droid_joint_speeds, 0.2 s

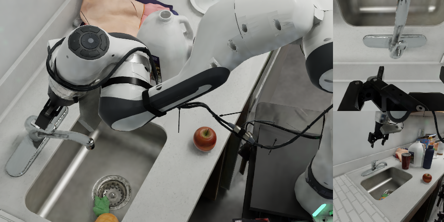R joints 3 8 3 -113 -16 143 32, 681 51 256, 40 -11 -91, 26 97 0, 88. Camera 289 636 1252, 11 -53 -84, -98 -20 -1

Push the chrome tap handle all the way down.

[0.00, 0.01, 0.00, 0.01, 0.01, 0.00, -0.02, 0.00]
